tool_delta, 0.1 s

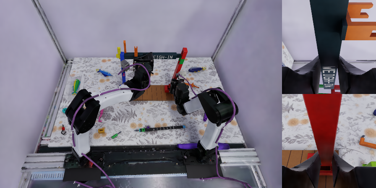R 227 805 646, -2 17 99, 100 4 2, 20. L 58 584 646, -3 0 100, 0 -100 0, 28. Camera 899, 2 82 57, 100 -2 0

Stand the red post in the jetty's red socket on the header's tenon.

R504494493500505502480 L500500500500500500472
